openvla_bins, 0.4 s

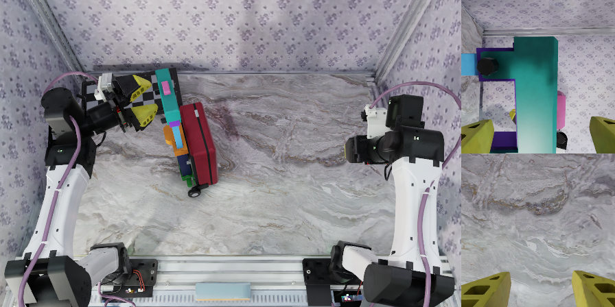R 331 -5 810, -1 4 100, 100 -2 1, 45. L -184 -129 737, 85 -45 28, 0 -53 -85, 69. Camera 953, 0 -50 -86

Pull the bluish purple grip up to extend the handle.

128 128 128 128 128 128 123 117 148 134 125 102 122 193
